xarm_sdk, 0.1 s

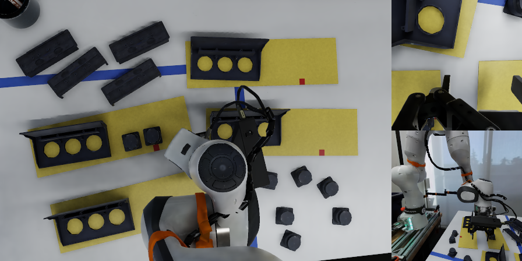R 419 -2 70, -1 -1 -100, -100 -10 1, 79. Camera 458 72 966, 5 -7 -100, -11 -99 6
arm.set_servo_cartesian([419.0, -1.5, 69.8, 179.3, -0.4, -84.4])
arm.set_gripper_position(769)

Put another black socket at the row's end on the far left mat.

arm.set_servo_cartesian([379.1, -74.4, 71.8, 179.8, 0.1, -83.1])
arm.set_gripper_position(773)
